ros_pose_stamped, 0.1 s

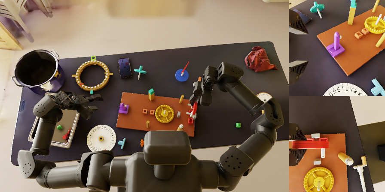R 396 -212 182, -19 8 -98, 19 98 4, 14. L 400 342 182, 34 -44 -83, -61 57 -55, 60. Camera -47 52 1351, 39 2 -92, 1 -100 -2
right_pose: {position: {x: 0.3956, y: -0.2116, z: 0.1825}, orientation: {x: -0.095, y: -0.990, z: -0.030, w: 0.098}}
right_gripper: {position: 0.0142}
left_pose: {position: {x: 0.3998, y: 0.3424, z: 0.1823}, orientation: {x: -0.372, y: 0.882, z: -0.279, w: 0.076}}
left_gripper: {position: 0.0597}

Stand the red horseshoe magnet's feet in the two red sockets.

right_pose: {position: {x: 0.3929, y: -0.2168, z: 0.1515}, orientation: {x: -0.065, y: -0.989, z: -0.011, w: 0.130}}
right_gripper: {position: 0.0000}
left_pose: {position: {x: 0.3997, y: 0.3425, z: 0.1816}, orientation: {x: -0.372, y: 0.882, z: -0.280, w: 0.076}}
left_gripper: {position: 0.0605}
